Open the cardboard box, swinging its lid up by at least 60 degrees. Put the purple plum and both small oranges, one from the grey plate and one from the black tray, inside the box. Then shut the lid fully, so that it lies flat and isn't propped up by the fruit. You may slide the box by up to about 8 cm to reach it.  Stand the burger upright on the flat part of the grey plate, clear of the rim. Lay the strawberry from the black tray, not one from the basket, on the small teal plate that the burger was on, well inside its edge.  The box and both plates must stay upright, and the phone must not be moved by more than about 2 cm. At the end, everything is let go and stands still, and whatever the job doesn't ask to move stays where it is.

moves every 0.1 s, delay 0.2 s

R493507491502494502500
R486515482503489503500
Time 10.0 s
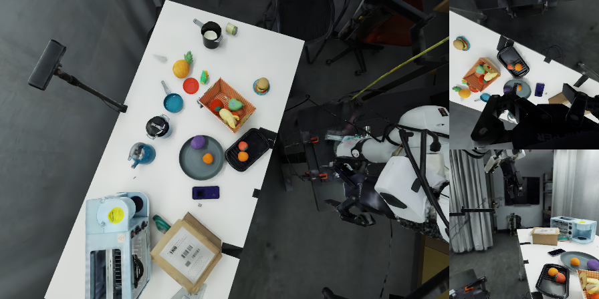C584 R566608241479597507510509401089e695546270

R480522473505484505500
R477526470506481506500
R475527469506480506500
R475526470506479506500
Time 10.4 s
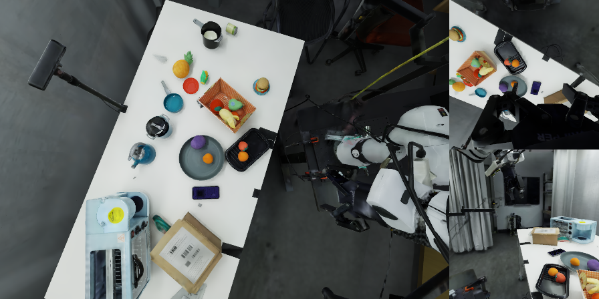C584 R562612235475597506519512403089e693546270

R475525470507479506500
R475525470507479506500
R475525469507479506500
R474525469506479506500
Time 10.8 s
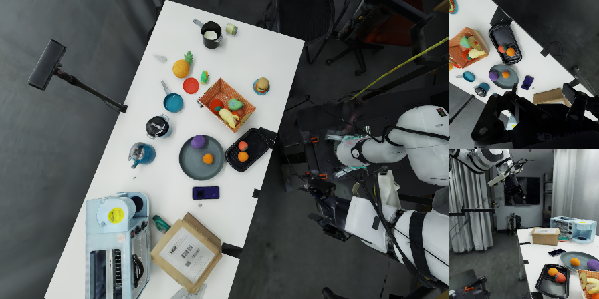C584 R556620226468594506537518409089e686544269

R474525469506479506500
R474525468506479506500
R474525468506479506500
R474524467506478506500
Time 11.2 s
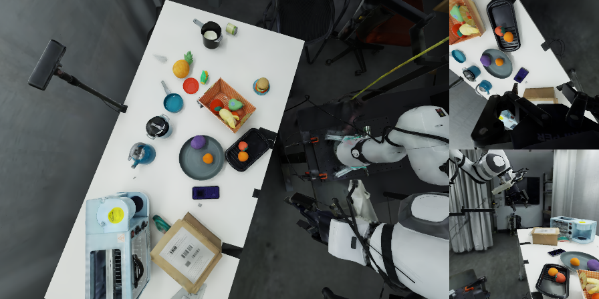C584 R548628215460592504555527421089e676542266

R474524467506478506500
R473524466506479506500
R472523466506479506500
R471522465506479506500
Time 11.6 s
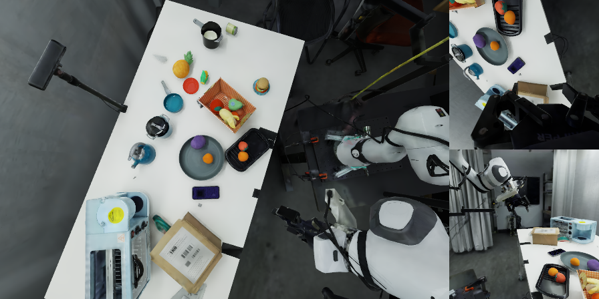C584 R542636207454589500566534433089e668541264

R469522465506479506500
R467522466506479506500
R467523465506479506500
R467523465505479506500
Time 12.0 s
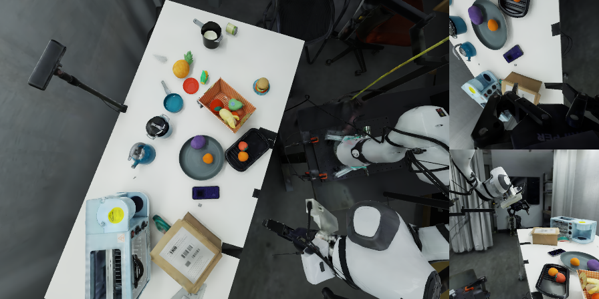C584 R537643198450586496576542450089e657542261

R467523464505480506500
R467523463504480506500
R467523463504480507500
R467523462504481507500
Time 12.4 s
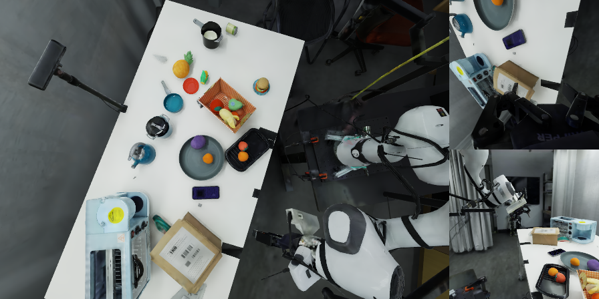C584 R529652187446583489582550473089e642545258

R466524463503481507500
R466524462503481506500
R467524461503481506500
R467524461504480507500
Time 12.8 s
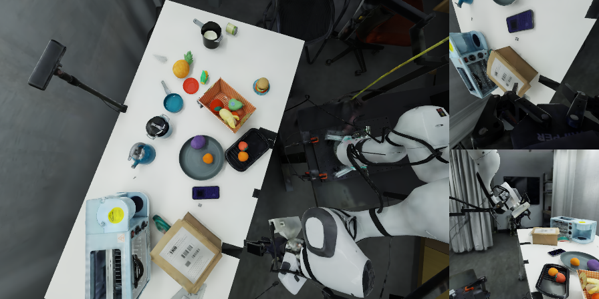C584 R523658179444581483583555490089e630550255

R467524460505479507500
R467524460505479508500
R466524460505479508500
R466524460505479508500
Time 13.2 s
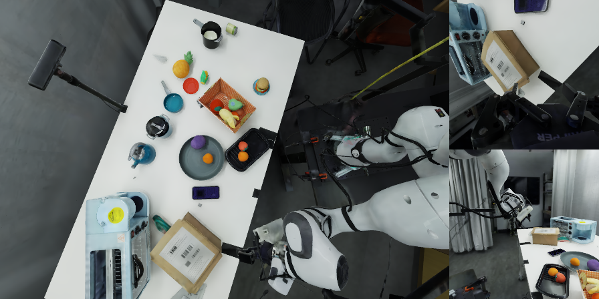C584 R515667168444579475579560510089e618558251

R473517470503484506500
R474515472503485506500
R476512474503486506500
R478510474502486506500
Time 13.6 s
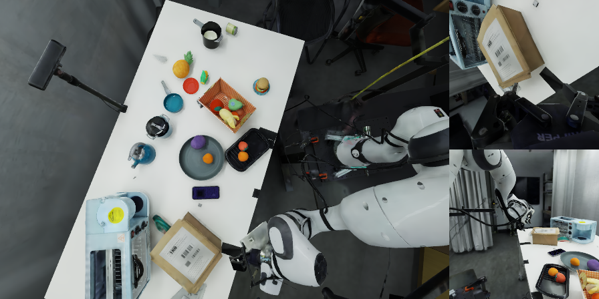C584 R510673161445578470574562524089e609566248

R483507478501489505500
R485506480501491505500
R486505482501491504500
R487504483501492504500
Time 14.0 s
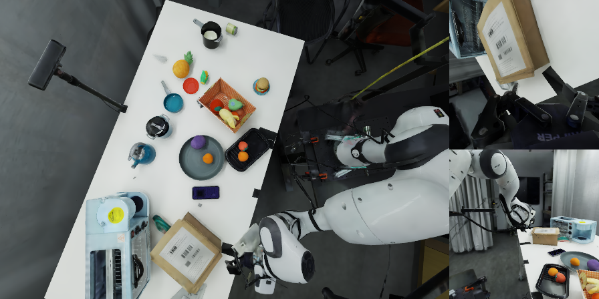C584 R505677156445577466569564534089e604572246

R487503484501492504500
R488503486500493503500
R489502486500494503500
R489502487500494503500
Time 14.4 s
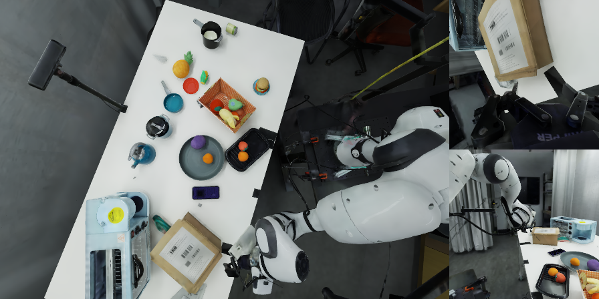C584 R503679153446576464565565540089e602576245

R489501488500494502500
R491500490499495502500
R492499493499497501500
R493498495
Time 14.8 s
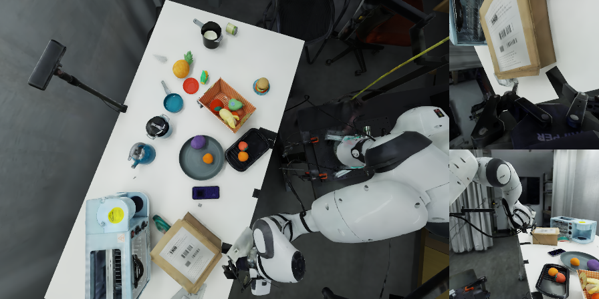C584 R502681150446576463562565543089e600579245

R494497495
R495496495
R495496496
R496497497
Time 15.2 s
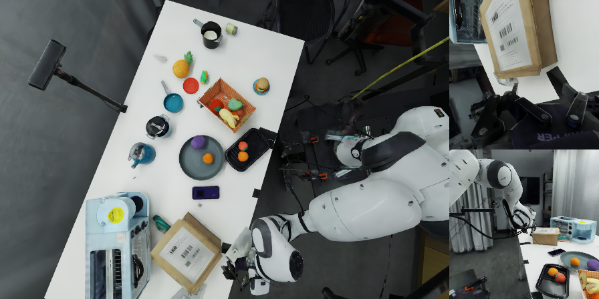C584 R501681150446575462561566544089e599580245

R497499498
hold
hold
hold
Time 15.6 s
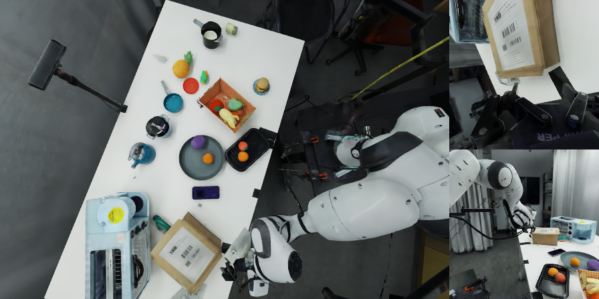C584 R500680149446575461561566544089e599581245

hold
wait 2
R494508494
R487518488
R479527483
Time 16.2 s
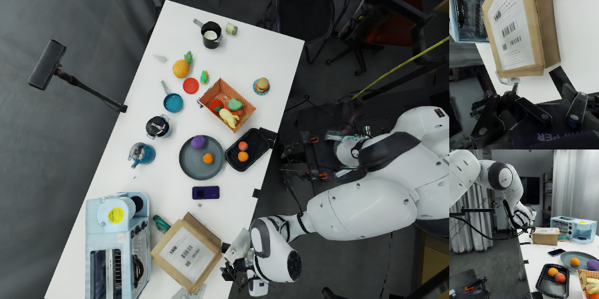C584 R499681149446575461560566544089e598583245

R474534481
R470537481
R468537481
R471530484
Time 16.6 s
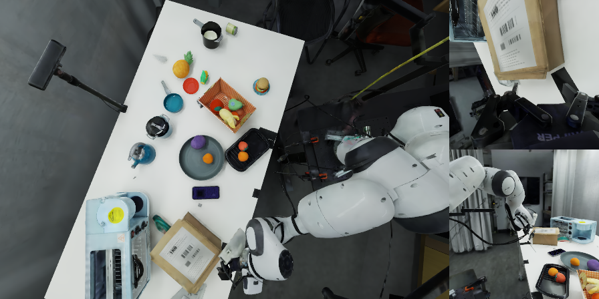C584 R494688145447575460561566544089e594591243

R475524486
R483513490
R489505492
R494491495
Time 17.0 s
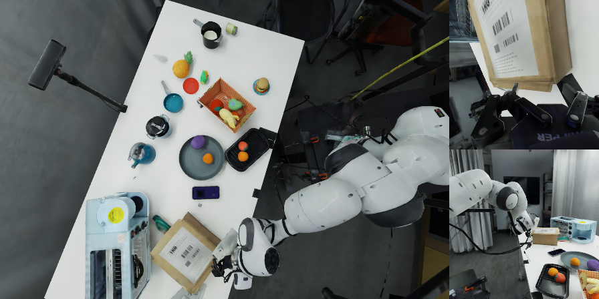C584 R488696142448575459561566544089e591602242

R497481496
R499469497
R501461499503500500500
R503450501503497500500
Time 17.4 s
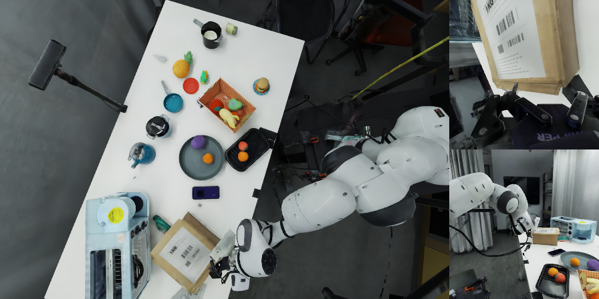C584 R486693140447573458560568543089e590603242

R505443502504494500500
R507437501503491501495
R509435499503488502495
R506436495500486505485
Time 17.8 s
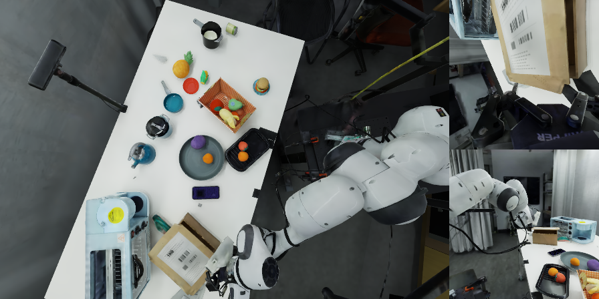C584 R484679137447572455557569543089e590600244

R503439491497485507489
R498446486494485509478
R493452481491484511488
R488462475488488511476
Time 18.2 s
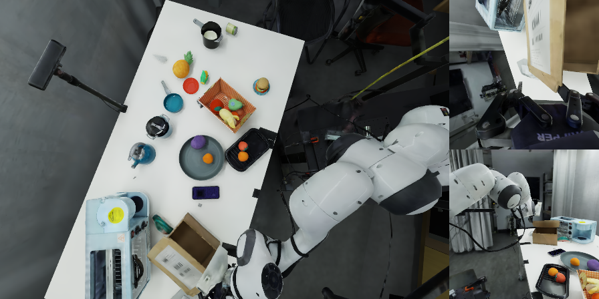C584 R481658135449566445546575547072e590595251

R481470470487492511487
R479480467488496509479
R480486465489498508488
R483489465491499507491
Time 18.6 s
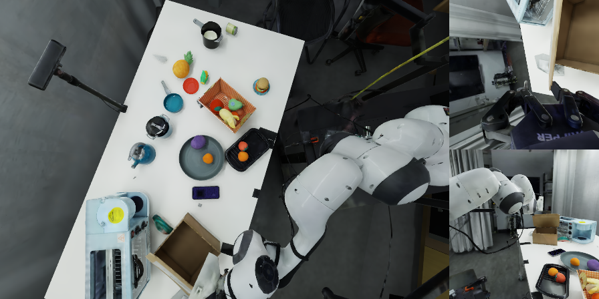C584 R477644131449553432532585543049e588600253

R489493471494499505500
R491494474495499504500
R493494477496500503500
R493494478497500503500
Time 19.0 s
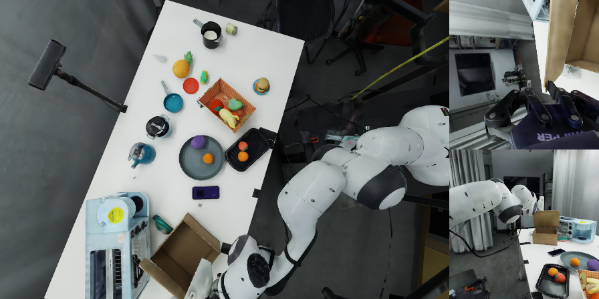C584 R472640125447544427526590535039e587610247

R495495478497500503500
R497496478498499503500
R498497479
R499497480499499502500
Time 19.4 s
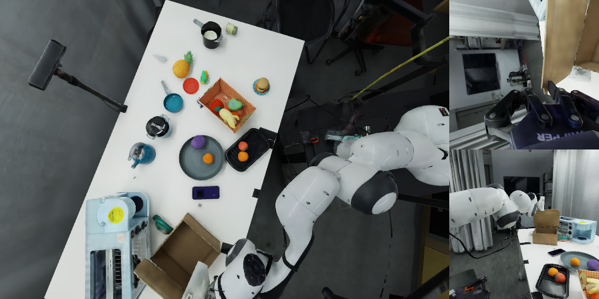C584 R468639122446539426524592531039e588616242

R500497480
R502498482
R505498484
R506499486
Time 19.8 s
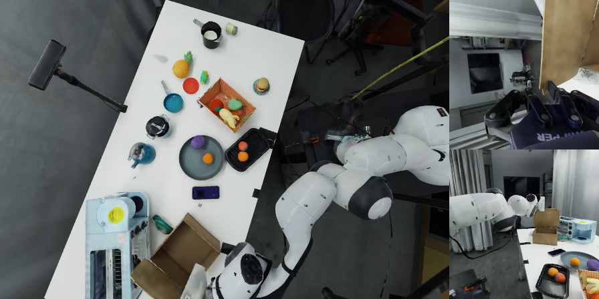C584 R466638120445535425521593528039e590620237

R507498487
R508498487
R509498486
R509497486
